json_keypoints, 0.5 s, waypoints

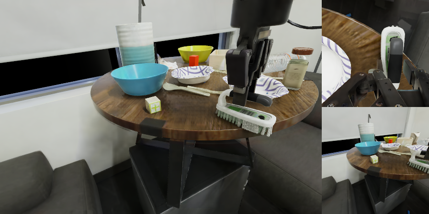R 307 224 61, -2 -1 -100, -18 98 -1, 37. Camera 174 497 187, 74 -48 -47, -57 -82 -6
{"arm": {"points": [309.4, 225.1, 180.7, 312.4, 195.7, 61.0, 302.3, 251.5, 60.5]}}

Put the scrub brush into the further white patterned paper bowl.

{"arm": {"points": [308.1, 225.8, 176.5, 309.5, 216.1, 56.5, 306.2, 235.9, 56.6]}}
